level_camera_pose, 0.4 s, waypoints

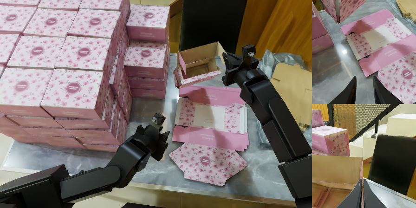R 189 561 467, -37 13 92, 93 -1 38, 2. L -15 661 250, 48 61 62, 80 -1 -61, 24. Camera 834, -5 88 47, 100 6 0
R547640367463513592593499538002 L496665313548561562580499439024

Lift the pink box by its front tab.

R546635369461509591592498540000 L496665313548561562579499439025
